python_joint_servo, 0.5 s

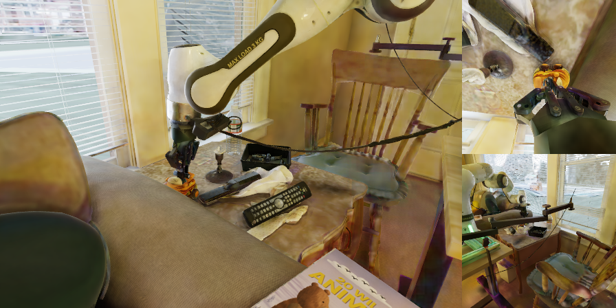R joints 20 77 0 -53 -2 136 13, 735 270 78, 9 2 -100, -15 99 1, 14. Camera 215 800 458, 51 -76 -40, -83 -56 1
arm.servo_j([0.352, 1.346, -0.005, -0.924, -0.028, 2.369, 0.232])
arm.gripper.move(0.014)

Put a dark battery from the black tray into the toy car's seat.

arm.servo_j([0.356, 1.397, -0.010, -0.844, -0.032, 2.348, 0.233])
arm.gripper.move(0.000)
